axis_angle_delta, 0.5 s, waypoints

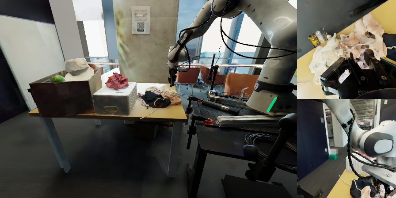R 513 -396 145, -2 2 -100, 31 95 1, 37. Camera 423 711 482, 26 -88 -40, -96 -28 0

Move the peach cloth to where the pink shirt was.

position: -3.8 5.6 -3.5; rotation: -0.04 -0.02 -1.00 36.9; gripper: 3.8
